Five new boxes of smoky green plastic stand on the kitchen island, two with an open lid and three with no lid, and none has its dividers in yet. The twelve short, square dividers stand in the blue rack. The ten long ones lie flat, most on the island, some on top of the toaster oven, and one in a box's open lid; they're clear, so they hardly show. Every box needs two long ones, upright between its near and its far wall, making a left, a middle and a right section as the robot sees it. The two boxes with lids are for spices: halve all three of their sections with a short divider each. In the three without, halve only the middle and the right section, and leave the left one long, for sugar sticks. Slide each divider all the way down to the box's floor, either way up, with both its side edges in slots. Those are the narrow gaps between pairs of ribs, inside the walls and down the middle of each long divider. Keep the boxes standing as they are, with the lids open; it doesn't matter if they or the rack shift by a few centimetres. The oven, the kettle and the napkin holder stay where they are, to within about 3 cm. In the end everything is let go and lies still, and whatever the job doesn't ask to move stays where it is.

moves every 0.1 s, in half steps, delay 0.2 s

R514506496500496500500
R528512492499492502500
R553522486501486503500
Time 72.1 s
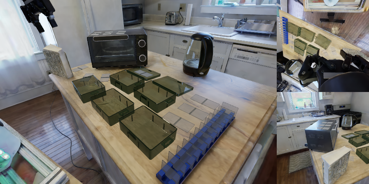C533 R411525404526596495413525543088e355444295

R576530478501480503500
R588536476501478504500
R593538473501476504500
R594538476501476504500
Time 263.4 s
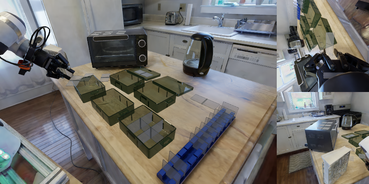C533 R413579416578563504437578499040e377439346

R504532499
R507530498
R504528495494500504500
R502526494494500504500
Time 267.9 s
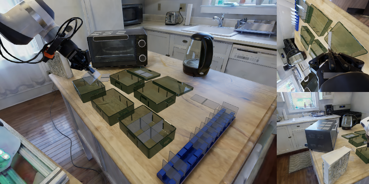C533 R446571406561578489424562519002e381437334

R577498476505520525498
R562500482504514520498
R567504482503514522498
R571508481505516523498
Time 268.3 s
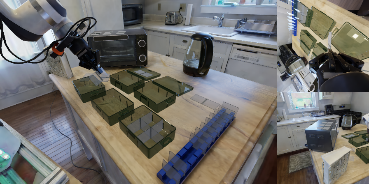C533 R457569401553584486421554528002e384437332

R583510478507520525498
R568512486504516520498
R572514485506516521498
R576516487507516523498
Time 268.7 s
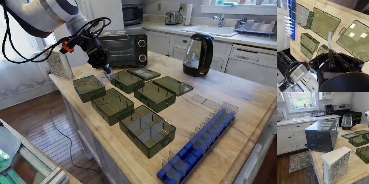C533 R467568397543589485420546538002e386437332

R585516483508518526498
R573514488507514519498
R578516487507514519498
R578516487508516520498
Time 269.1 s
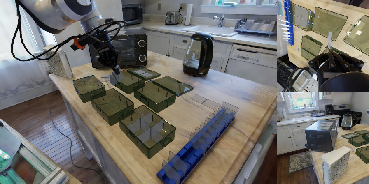C533 R477568393533593486420536548002e391438333

R589516485510518522498
R575516488507514517498
R578516485507514517498
R578518485508516520498
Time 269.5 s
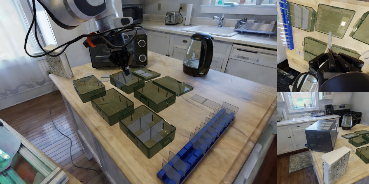C533 R488567390525596490423526558002e396439336

R588516482512518523498
R572516485507514519498
R574518484508514520498
R574520486510514520498
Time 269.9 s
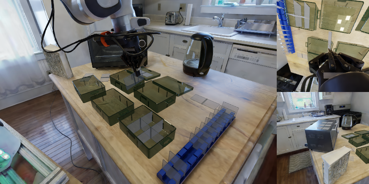C533 R499567386518598495427517567002e402441339

R576520485510514520498
R569520487508512520498
R562524491507510517498
R551526498507508517498
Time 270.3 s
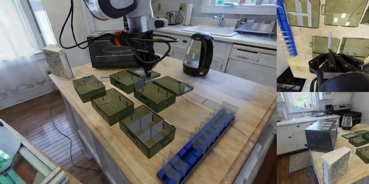C533 R510568382512599500433508574002e408444341

R541526503506506514498
R534524505506504513498
R527522507505504512498
R523520507505502512498
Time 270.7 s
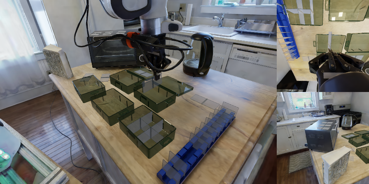C533 R517569380508600503437503577002e414447342

R521520507505502512498
R519520506505500512498
R519520506505500512498
R514518509505500510498
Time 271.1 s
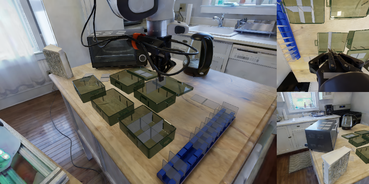C533 R520570379506600505439500579002e416449343

R509516511503498509498
R502516513501498509498
R500514515501496509498
R497514516501496509498
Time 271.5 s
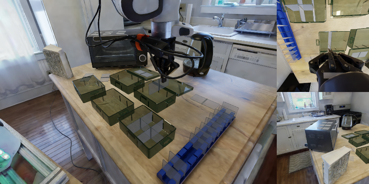C533 R522571378506600505440499580002e418450343

R497514516502496507498
R500512513502498507498
R501510511
R500506506
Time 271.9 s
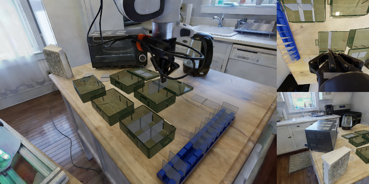C533 R522572379503600506440497580002e419451344

hold
hold
R499496497
R499496496
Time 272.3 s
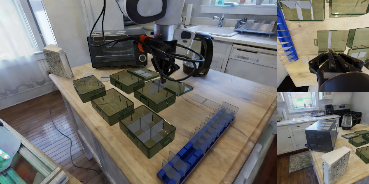C533 R522573381501600507439496579002e421452345

R497496495
R497496495
R497498497
R497498497
R496498499
R496498499
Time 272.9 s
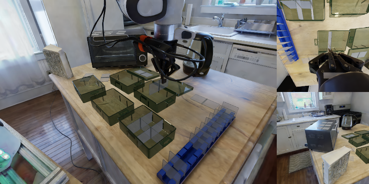C533 R522573380502600506439496579002e421452345

R497498501
R499500504
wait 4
R501502498
R501506498
R501506498
R500506500
R500506500
R500506500
R501506498
R501506498
R501506498
R501506498
R500504500
R502504501
hold
hold
hold
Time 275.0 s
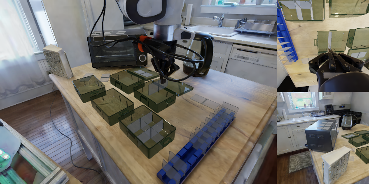C533 R522573380501600506439496579002e421452345

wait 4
R504502501
R502504501
R502504501
hold
hold
hold
